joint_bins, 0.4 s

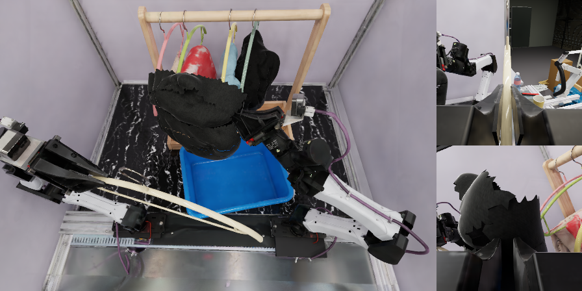R joints 56 49 53 28 4 31, 165 -40 513, 52 67 52, 84 -29 -46, 10. L joints -106 24 82 -32 0 -1, -28 216 553, -25 -87 43, -96 28 0, 11. Camera -194 -18 972, 50 3 -87, 3 -100 -1

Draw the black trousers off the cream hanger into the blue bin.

128 128 128 127 128 128 0 129 128 128 128 129 127 0
